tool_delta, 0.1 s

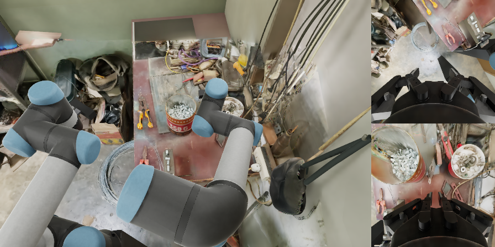R 105 926 565, 0 99 14, 99 -2 13, 18. L -367 795 388, 0 100 -4, 83 -3 -56, 85. Camera 1098, 0 86 52, 100 0 0

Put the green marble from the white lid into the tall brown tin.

R533567505501482500499 L500500500
